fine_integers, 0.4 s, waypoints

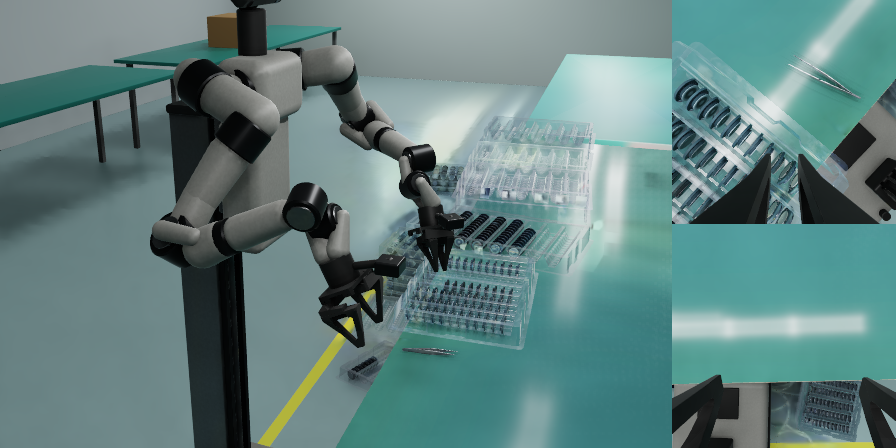R 411 -332 229, 46 1 -89, 1 -100 0, 89. L 414 124 161, 30 -32 -90, -73 -68 0, 18. Base. Camera 797 -1401 830, -36 87 -34, 92 38 0
41088,-33150,22869,-30484,-146,-7415,8901,41411,12371,16129,26547,-11483,6151,1770,0,0,0

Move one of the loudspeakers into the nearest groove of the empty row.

41094,-33162,22880,-30484,-144,-7432,8964,41423,12385,16129,26552,-11479,6154,1876,1907,-3,0
